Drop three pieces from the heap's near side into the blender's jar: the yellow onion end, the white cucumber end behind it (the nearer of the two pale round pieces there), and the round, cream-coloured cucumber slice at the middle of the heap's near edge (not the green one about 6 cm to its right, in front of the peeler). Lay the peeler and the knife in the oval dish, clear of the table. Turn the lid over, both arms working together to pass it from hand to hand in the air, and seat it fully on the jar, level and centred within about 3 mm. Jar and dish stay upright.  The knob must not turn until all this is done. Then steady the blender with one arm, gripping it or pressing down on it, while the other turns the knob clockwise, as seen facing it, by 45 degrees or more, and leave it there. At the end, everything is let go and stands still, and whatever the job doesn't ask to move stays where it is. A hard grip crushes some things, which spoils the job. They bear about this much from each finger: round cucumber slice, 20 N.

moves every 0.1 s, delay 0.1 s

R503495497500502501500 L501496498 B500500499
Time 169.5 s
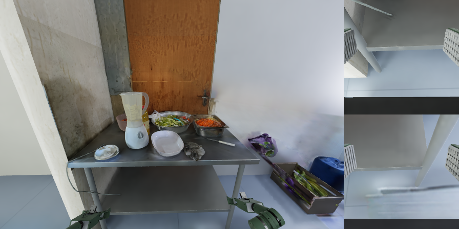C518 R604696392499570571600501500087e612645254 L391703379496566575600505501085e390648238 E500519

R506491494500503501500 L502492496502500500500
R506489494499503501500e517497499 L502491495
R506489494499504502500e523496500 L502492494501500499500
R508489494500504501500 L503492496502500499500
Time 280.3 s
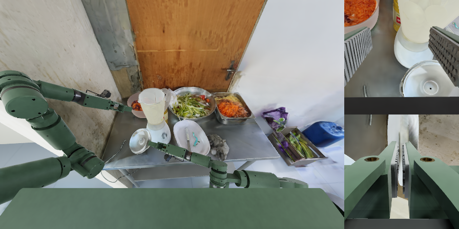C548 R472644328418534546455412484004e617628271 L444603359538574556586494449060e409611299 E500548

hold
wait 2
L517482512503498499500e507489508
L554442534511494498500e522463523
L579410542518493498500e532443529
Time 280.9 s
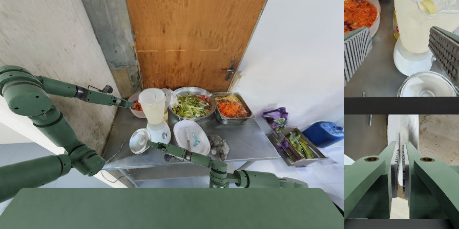C548 R472644328418534546455412483004e617628271 L455591366536569563588496454060e413605303 E500548

L564423527516495499500e527451521
L525467508507498499500e511479507
L504494501
hold
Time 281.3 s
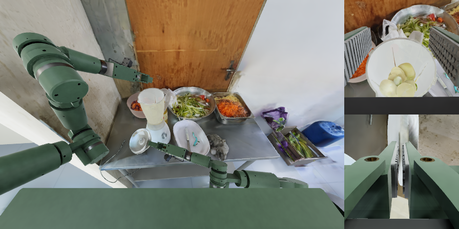C548 R472644328418534546455412484004e617628272 L472572373534559573590501457060e421592309 E500548

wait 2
R500498501e500498503
R499494503503499499497e499497505
R498490506507498497497e497497506
R497485508510497496497e495497507
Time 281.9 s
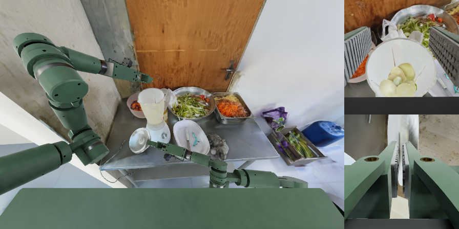C548 R472642329418533546453414478004e616627273 L471572373534559573590501457060e421592309 E500548

R495480510513497495497e493496509
R495476512515497494497e492494511
R494472513517496494497e492493512
R493469514520495493497e491492513
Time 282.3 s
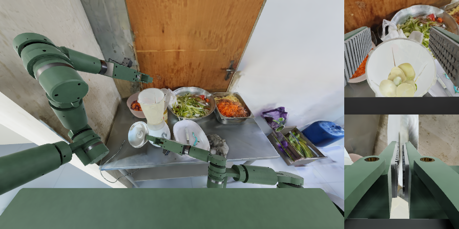C548 R470632334418530549448426457003e613625278 L471572373534559573590501457060e421592309 E500548

R493467513521495492497e489491514
R493465512522496491497e488490514
R493464511523496490497e488490514
R493462510524495490497e488489515
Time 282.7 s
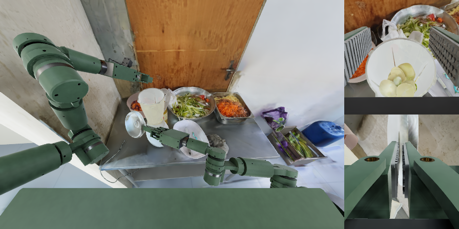C548 R467617340419525553442454432003e609621284 L471572373534559573590501457060e421592309 E500548

R493462509524495490497e489488514
R493462507523495489497e488487514
R493462505523495489497e487487514
R493463503523496490497e488487513
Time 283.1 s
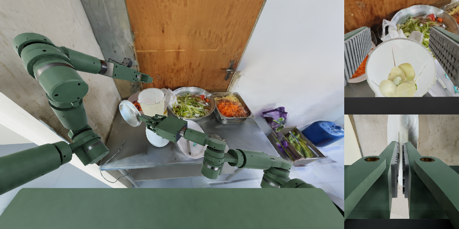C548 R464601343418519554444492418003e603616290 L471572373534559573590501457060e421592309 E500548

R494466502522496490497e489487512
R494467500521496490497e489487511
R495470499520497491497e489488510
R495473498518497492497e491489508
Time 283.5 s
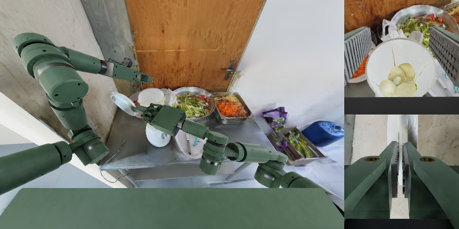C548 R462587344418514555450528418003e599611294 L471572373534559573590501457060e421592309 E500548

R496476498515498492497e491489508
R496480498513498493497e492490507
R497484498510498495497e495493505
R499489499507499497497e496495503
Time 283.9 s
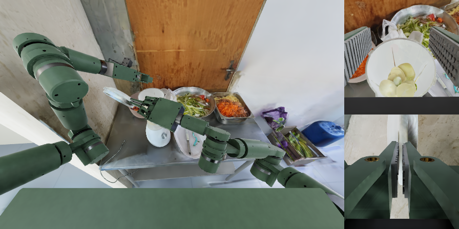C548 R460578343418512555457549424003e596608297 L471572373534559573590501457060e421592309 E500548

R499493499504499498497e498497502
R499497500e498498501
hold
hold
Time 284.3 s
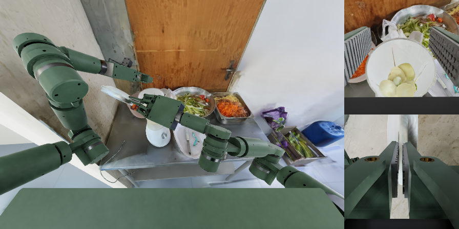C548 R460577343417512555458552425003e595607298 L471572373534559573590501457060e421592309 E500548

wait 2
R501500501502500500497e501502499
R504501505505500498497e504504497
R508503511508500496497e508505497
R512504516512499495497e514508495
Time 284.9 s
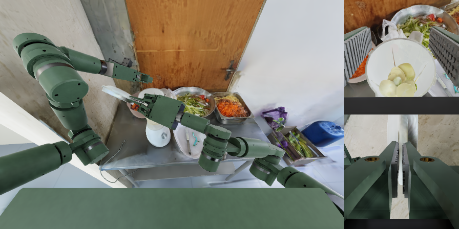C548 R461577345417510555460559429003e597608296 L471572373534559573590501457060e421592309 E500548

R515506520515499494497e518510493
R518508522518500492497e519511491
R521510523520500490497e521511490
R524512523521500490497e524511488
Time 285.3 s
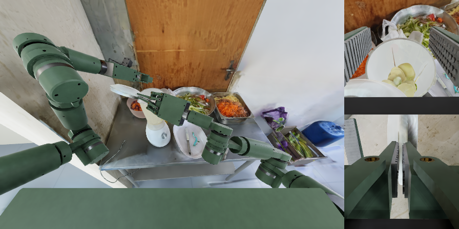C548 R469580354417506556470580448003e605613293 L471572373534559573590501457060e421592309 E500548

R526513522522500489497e525511487
R526514520521500489497e523510487
R526514518520501489497e522509486
R525515515519501489497e521508487
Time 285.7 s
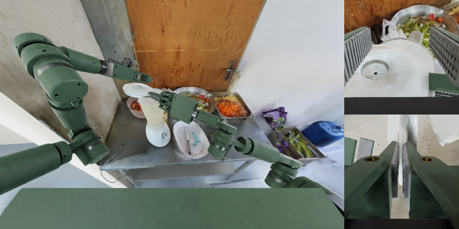C548 R480585362418501557485596477003e615617288 L471572373534559573590501457060e421592309 E500548

R522513512517500490497e519506488
R519512509515500491497e515505489
R514509506511500494497e511504492
R508506503506500497497e506502495
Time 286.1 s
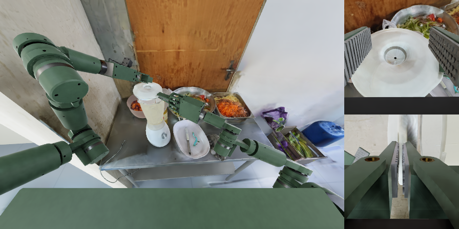C548 R487589366418499557498600499003e621619284 L471572373534559573590501457060e421592309 E500548

R503502501e502500498
hold
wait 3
R502505498
R503510498
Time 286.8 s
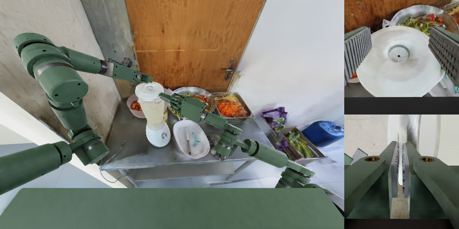C548 R488591366418499557499600501003e622620282 L471572373534559573590501457060e421592309 E500548

R502510499499501499497
R501507500
R499505499499500498497
R499505499
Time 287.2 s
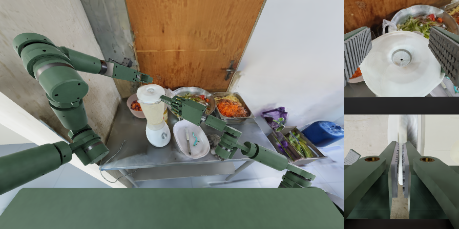C548 R489594366419501558501600499003e622621281 L471572373534559573590501457060e421592309 E500548

R500501499500499499514
R500501500500500500508
R500500500500500500507
hold
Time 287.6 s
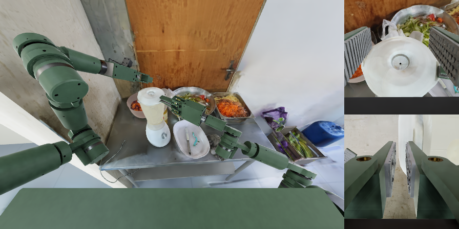C548 R489595365418502558501600499011e623620281 L471572373534559573590501457060e421592309 E500548

hold
hold
R502499499
R504499498
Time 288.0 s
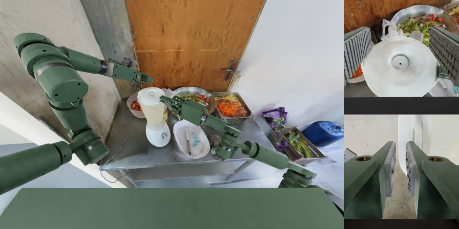C548 R489595365418502558502600499011e624620281 L471572373534559573590501457060e421592309 E500548

R504500497
R504500497
R505499497
R505499497
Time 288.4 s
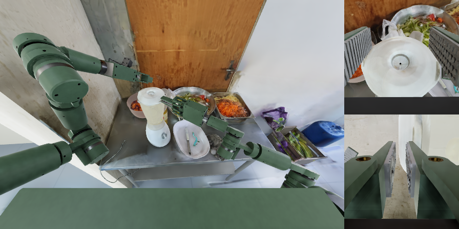C548 R491594364418502558502600499011e625620281 L471572373534559573590501457060e421592309 E500548

R505499497500500500515
R505498496500500500515
R505497497500500500512
R504498497
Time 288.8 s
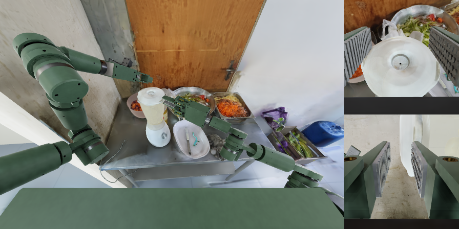C548 R493594362418502558502600499024e627620280 L471572373534559573590501457060e421592309 E500548

R504498497
R504498498
R503498498
R503498498
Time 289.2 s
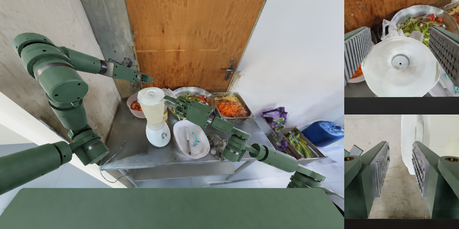C548 R494593361418502558502600499024e629619279 L471572373534559573590501457060e421592309 E500548

R503498499
R502499499
R502499499
R502499499
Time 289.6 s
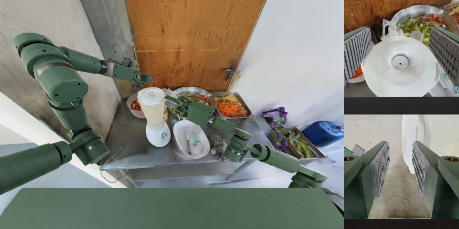C548 R495593360418502558502600499024e630619279 L471572373534559573590501457060e421592309 E500548

R502499499
R502499499
R502499499
R502499498
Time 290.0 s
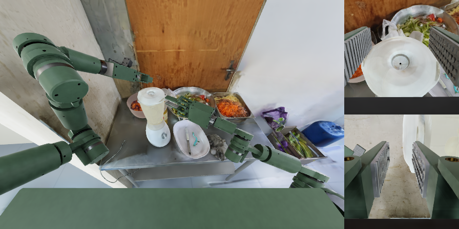C548 R496592360418502558502600499024e631619279 L471572373534559573590501457060e421592309 E500548

R502498498
R502498499
R502499499
R502499499
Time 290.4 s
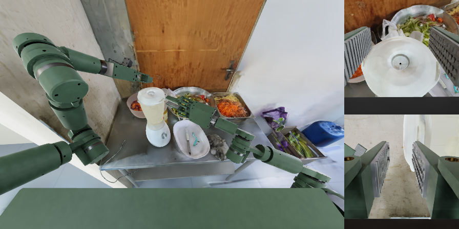C548 R497592359418502558502600499024e632619278 L471572373534559573590501457060e421592309 E500548

hold
hold
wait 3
L502501502500501501500e500499500
L508506507499503504500e499497501
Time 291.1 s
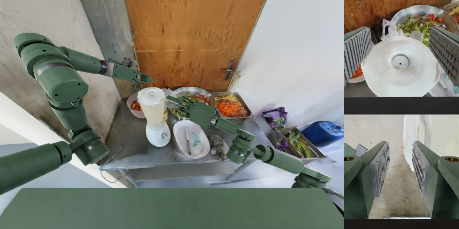C548 R497592359418502558502600499024e632619278 L472572373534559573590501457060e421591309 E500548

L514512514498506507500e499494503
L519518519496509509500e498492503
L523525523494511509500e498490504
L523529524494513508500e497491504
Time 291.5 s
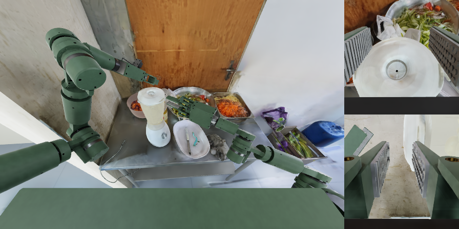C547 R493591362418502557502600499024e629618282 L476580383535567565583509445060e416588312 E500548

L523533523493513506500e497490504
L521535522492512504500e497489504
L518533519492511503500e498488504
L515529515493509501500e498489503
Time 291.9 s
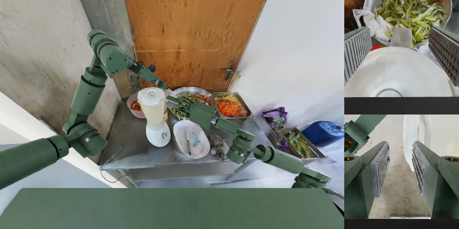C547 R493591362418502557502600499024e629618282 L486595393541576550571508429060e415584314 E500548

L512524512494508499500e498492503
L508518509495506498500e499494502
L504510505497503499500e499496501
L501503501e500498500
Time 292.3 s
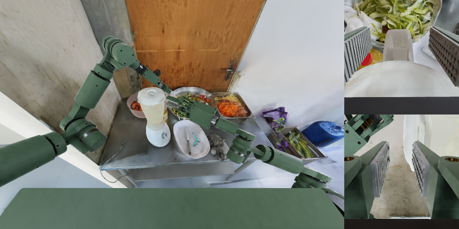C547 R493591362418502557502600499024e629618282 L490603397547579540564501423060e415581315 E500548

hold
hold
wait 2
R498507500501500498500e499500501
R491527500504501490500e496499504
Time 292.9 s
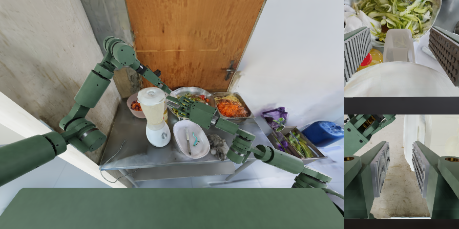C547 R493592362418502557503600500024e628618283 L490603397547579540564501423060e415581315 E500548

R484553499509501481500e493497508
R481571497514499474500e491495510
R484584497518498468500e488494512
R489589495523497464500e486494514
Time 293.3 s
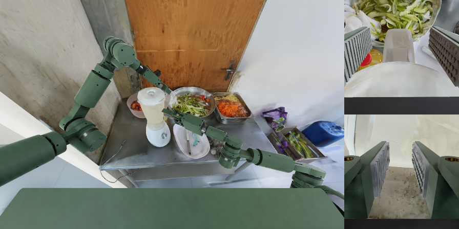C547 R486623361423522559540589520024e625617286 L490603397547579540564501423060e415581315 E500548

R496587494526495463500e485493514
R501578493528493464500e485494513
R506569494529492465500e484494512
R507553494527491470500e486494510
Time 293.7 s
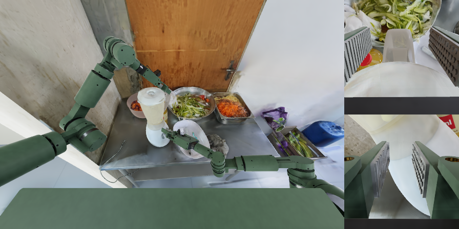C547 R486658359434536566574539554024e619614292 L490603397547579540564501423060e415581315 E500548

R507540494523491476500e489495508
R506529495518492481500e492496506
R504516497511495489500e495498504
R501505499504498497500e498499501
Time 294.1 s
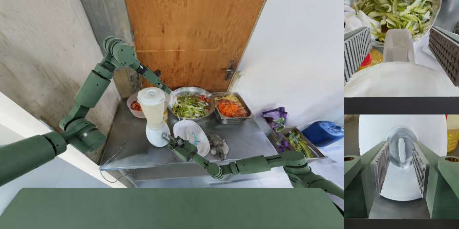C547 R489671356436536568574501568024e615613294 L490603397547579540564501423060e415581315 E500548

hold
hold
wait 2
R496501504501500498500 L502503503500499500495
R492503508503499497500 L503507505500498500495
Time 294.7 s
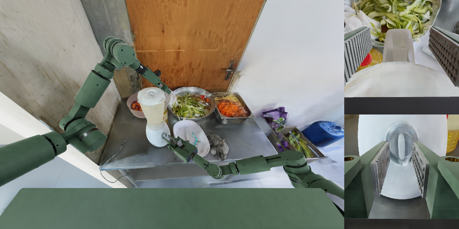C547 R488672357437536569573499568024e614612295 L490604397546579540564501423060e415581315 E500548

R493502506502499498500 L502505503500499500491
R495502505 L501502501500500500491
R495502506 L501500500500500500491
R495502505 L500500500500500500491
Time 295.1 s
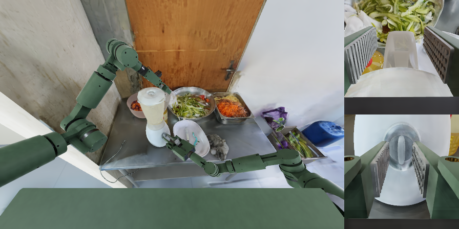C547 R486673360437536569573497568024e610612296 L491605398546579541565501424046e416581314 E500548

R496502504 L500500500500500500491
R498501502 L500500500500500500491e506502498
R499500501 L500500500500500500491e506503497
R499500500500500500495 L501500499500500499491
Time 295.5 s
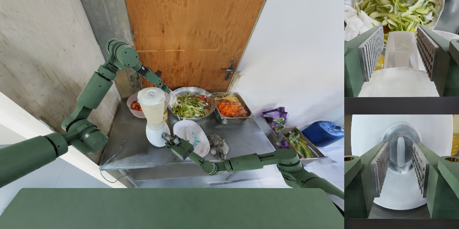C547 R484674361437536569573497568024e609612296 L491605398546579541565502424033e417582314 E500548

R500499500500500500495 L500500500500500500491
R500499500500499500491 L500500500500500500491
R500500500500499500491 L500499500500500500495
R500500500500500500491 L499500500500500500495
